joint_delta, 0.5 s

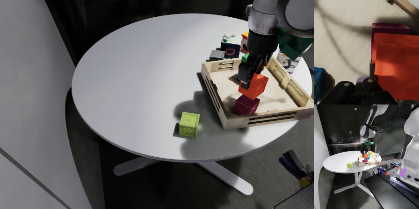R joints -4 14 17 -139 -8 152 5, 474 123 127, 0 0 -100, -28 96 0, 49. Camera 142 548 547, 65 -24 -72, -42 -90 -8

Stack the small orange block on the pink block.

R504503497498493506507460
